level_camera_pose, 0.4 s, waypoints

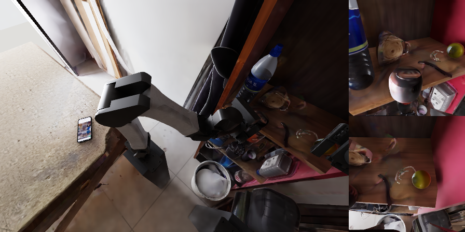R 454 400 106, 50 67 54, 75 -2 -66, 74. L 286 489 258, 90 24 37, 38 -1 -92, 74. Camera 729, 0 85 53, 100 0 0
R614600276550567554575498434074 L572622315590524537538499408074

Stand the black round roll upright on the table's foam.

L586625322588526539540500408074
